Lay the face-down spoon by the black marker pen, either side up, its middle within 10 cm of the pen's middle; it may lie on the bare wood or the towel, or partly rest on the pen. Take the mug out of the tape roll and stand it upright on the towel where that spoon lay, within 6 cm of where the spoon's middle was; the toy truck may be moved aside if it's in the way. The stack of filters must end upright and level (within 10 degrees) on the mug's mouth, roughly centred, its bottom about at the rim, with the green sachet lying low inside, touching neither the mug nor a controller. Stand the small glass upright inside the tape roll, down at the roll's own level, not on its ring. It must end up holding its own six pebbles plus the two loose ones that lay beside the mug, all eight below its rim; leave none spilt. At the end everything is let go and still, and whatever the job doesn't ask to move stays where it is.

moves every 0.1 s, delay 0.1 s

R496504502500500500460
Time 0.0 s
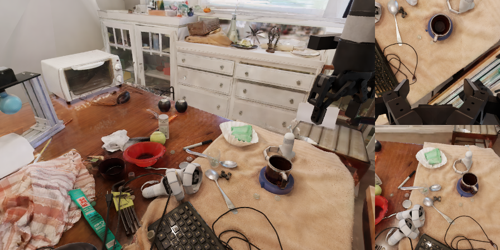C533 R578561345503600496596498528085

R491509504500500500460
R480520508500499500460
R473528510500499500460
R462539514500498500463
R456545517500499501475
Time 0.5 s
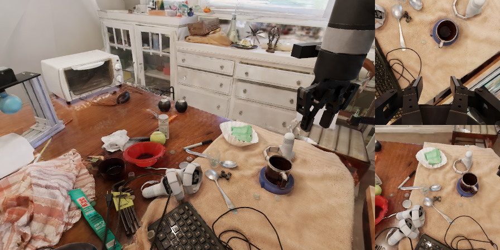C533 R571568349502600498596499529038

R451551519500498501488
R450552518
R450553518500498500500
R450552519501498500500
R452550519
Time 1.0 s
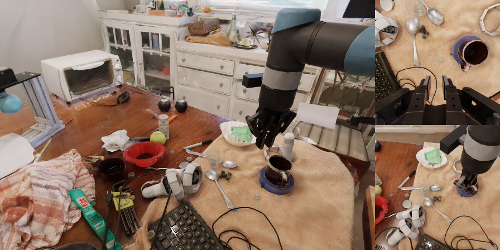C533 R549589359501600499595500532020

R453548518501498500500
R460540515
R467534512
R480522508
R487516504500499500500
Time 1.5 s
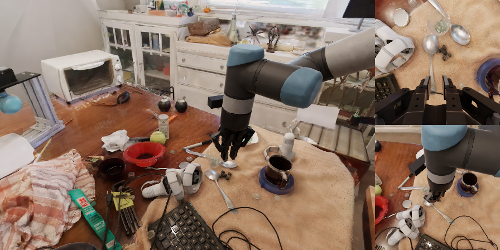C533 R530607367500600500594500534020

R495507501
R498504500
hold
R501502499
R501502499
R501502499
R501502499
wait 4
R500508500502500501500
R499515500504500502500
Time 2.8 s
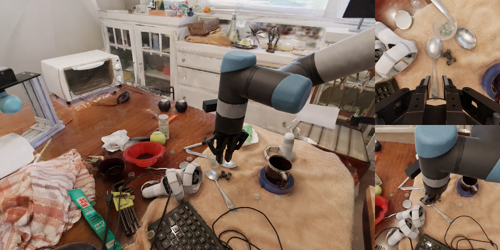C533 R528610368500600500594500534020

R498531500509500504500
R497540500512500504500
R497547500514500505500
R496546500513500505500
R498537500508500504500
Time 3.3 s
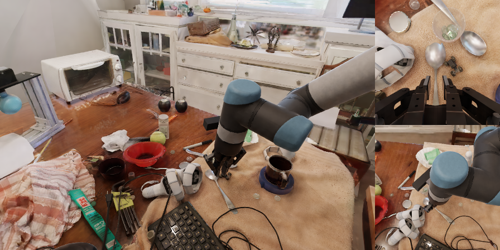C533 R527626368494599516594500535020

R499527500503500501500
R500514500
R500509500
R500504500
R500503500
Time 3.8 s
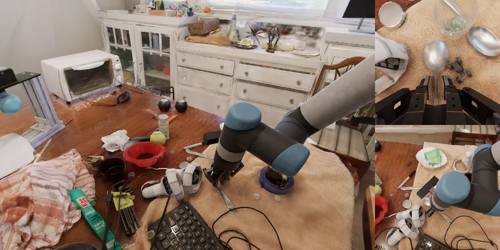C533 R527635368492598521594500535020

R500501500500501500481
R500501500500501500481
R500501500500500500481
R501499500500500501494
R500499500500500501495
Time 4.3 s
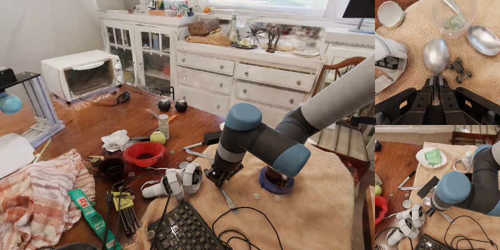C533 R527636368492597521594500535005

R501498499500500500495
hold
R499498501
R499498501
R499498501
R499498501
R499498501
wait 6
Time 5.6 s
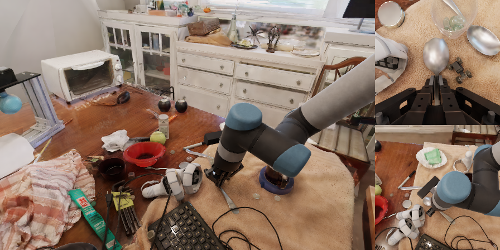C533 R527635368492597521594500535005

R501499498500495500495
R503497495500490500495
R506497489500479500495
R508498486500473500495
R509500485500468500495
R509500487500468500495
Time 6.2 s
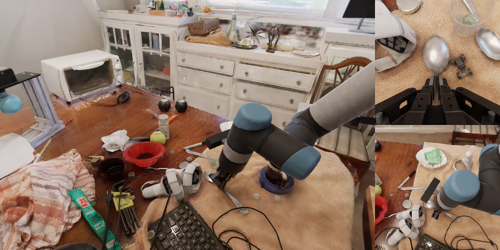C533 R529634364487597518581500558005

R507500493500473500495
R506500499500479500495
R503499502500489500495
R503498501500495500495
R501490500
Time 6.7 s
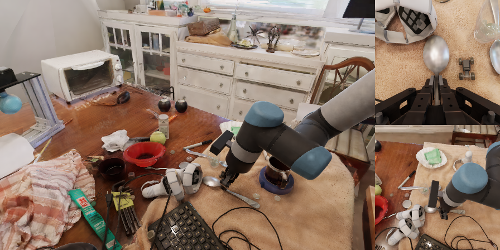C533 R531633362482597513557500582005

R501483500
R501467499
R501457499
R496454510500503500495
R491461520500506500495
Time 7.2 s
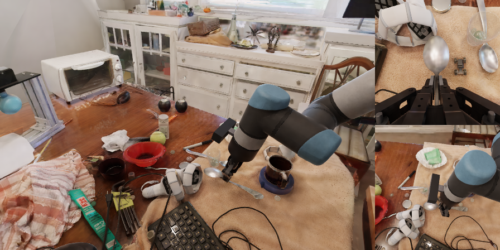C533 R531619363482597513558500582005

R487474532500520500495
R486484536500531500495
R483493544500541500495
R481496549500541500495
R479498553500541500495
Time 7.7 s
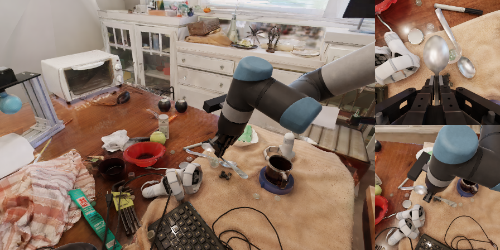C533 R524610380489597520588500547005

R480499554500540500495
R480499554499540499495
R480499554499541499495
R479499554499541499495
R479500554500541500495
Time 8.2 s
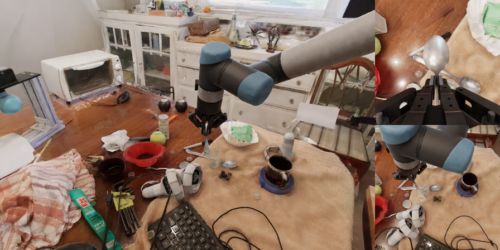C533 R515608405503597522599500484005

R480502552500541500495
R481503551500541499495
R484508543499539499495
R486512537499537499495
R490530528500523500495
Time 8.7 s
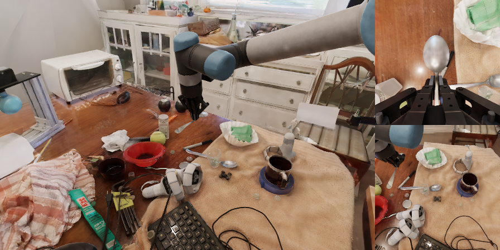C533 R507608426515598516571500429005

R492543524500510499495
R497556513
R499557506
R501551500
R501543499
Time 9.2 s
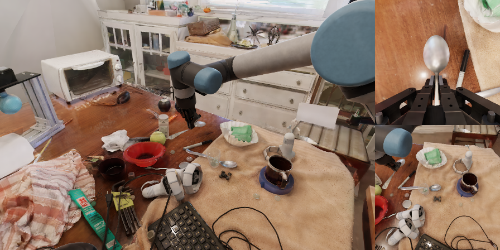C533 R504627433517597515564501423005

R502530499
R502523499
R502514499
R502511498
R503508498
